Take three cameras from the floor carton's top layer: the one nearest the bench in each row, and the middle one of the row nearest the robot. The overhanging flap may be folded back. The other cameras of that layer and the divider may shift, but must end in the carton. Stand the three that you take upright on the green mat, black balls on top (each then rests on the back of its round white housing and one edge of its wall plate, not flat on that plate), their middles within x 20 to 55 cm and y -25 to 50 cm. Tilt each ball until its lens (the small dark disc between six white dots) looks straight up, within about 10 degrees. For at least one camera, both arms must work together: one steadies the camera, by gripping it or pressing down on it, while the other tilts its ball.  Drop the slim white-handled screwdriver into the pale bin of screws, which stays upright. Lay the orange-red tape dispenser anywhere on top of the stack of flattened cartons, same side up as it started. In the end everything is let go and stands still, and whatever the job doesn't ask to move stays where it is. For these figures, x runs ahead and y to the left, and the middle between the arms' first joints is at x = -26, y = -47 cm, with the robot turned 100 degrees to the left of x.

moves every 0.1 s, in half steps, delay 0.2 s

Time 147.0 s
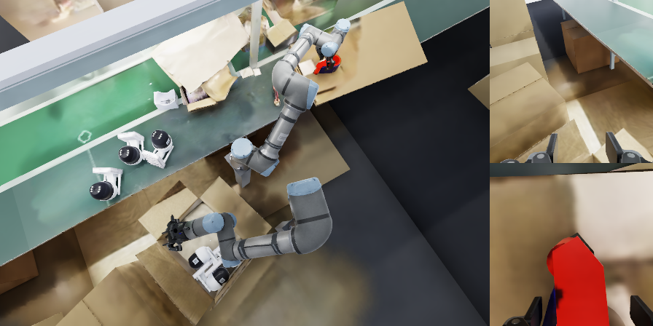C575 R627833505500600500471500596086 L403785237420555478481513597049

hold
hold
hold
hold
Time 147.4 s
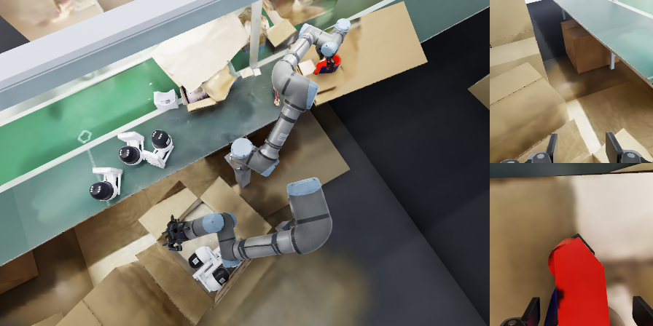C575 R627833504499600500471500596086 L403785237420555478481513597049

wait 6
R500490500
R500478500
R500466500
R500456500
R500450500
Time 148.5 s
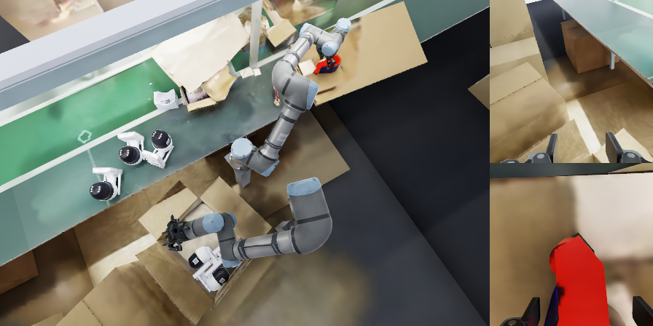C575 R627831504499600500471500596086 L403785237420555478481513597049

R500446500
R500446500
R500452500
R498452500
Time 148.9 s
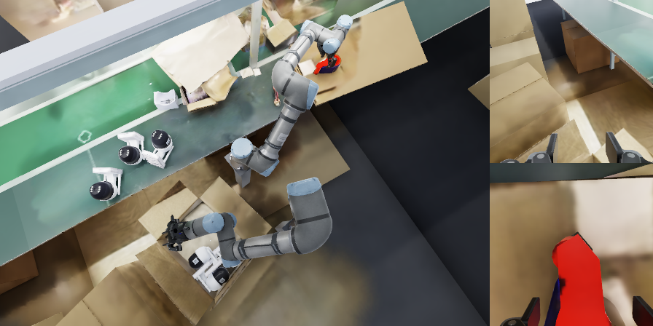C575 R627826504499600500471500596086 L403785237420555478481513597049

R498452500
R498450500
R500448500
R500446500
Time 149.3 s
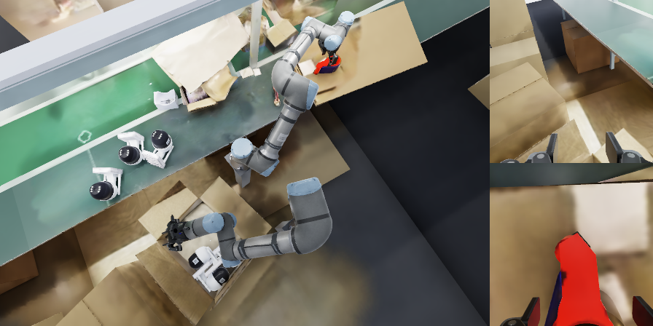C575 R627821504499600500471500596086 L403785237420555478481513597049

R500446500
R500446500
R500452500
R500464500
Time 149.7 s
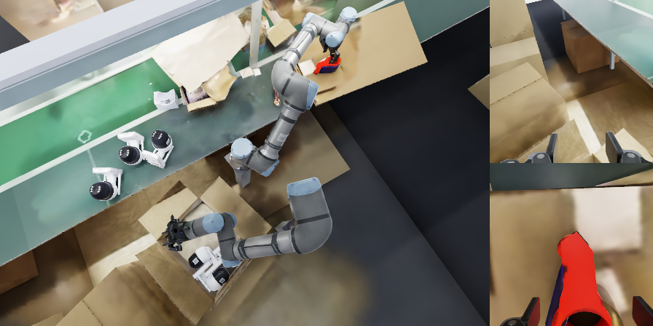C575 R627815504499600500471500596086 L403785237420555478481513597049

R500476500
R498484500
R498490500
R498494500
